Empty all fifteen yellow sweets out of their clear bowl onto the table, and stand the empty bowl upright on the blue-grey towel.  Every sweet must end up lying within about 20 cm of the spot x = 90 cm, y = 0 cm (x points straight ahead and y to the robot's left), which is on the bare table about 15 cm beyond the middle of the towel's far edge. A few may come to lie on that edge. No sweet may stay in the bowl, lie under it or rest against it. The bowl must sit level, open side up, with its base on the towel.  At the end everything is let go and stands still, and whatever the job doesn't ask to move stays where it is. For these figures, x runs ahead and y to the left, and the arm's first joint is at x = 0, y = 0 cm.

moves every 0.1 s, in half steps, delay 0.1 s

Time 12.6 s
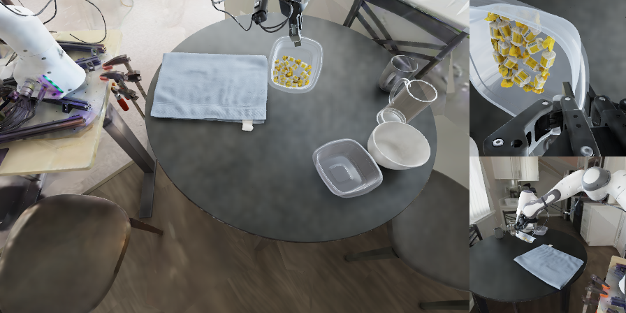C564 R555624417536593509517485597017e419535387

R578490510556508489490
R571494503557508488490
R561498494559508487490
R555500487558508485490
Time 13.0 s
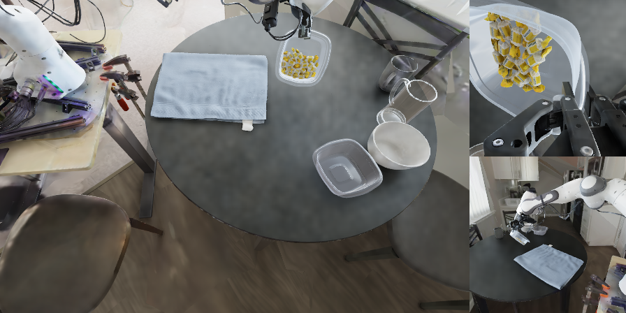C564 R563622423538587532517460590017e422545383

R547494477557510483490
R540488473559510482490
R528482465559510482490
R521478460557510483490
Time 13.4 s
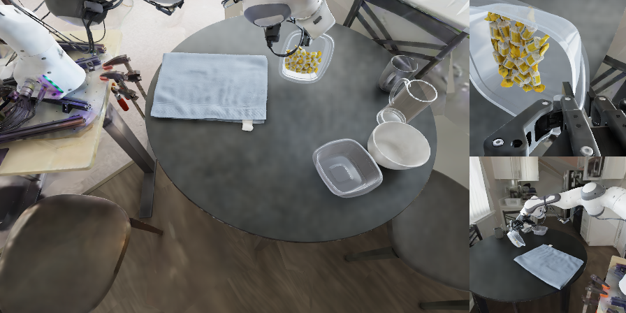C564 R566622424542573554515436575017e423554376

R512478461555510484490
R505480465554510485490
R502482471549510485490
R500484472546510487490
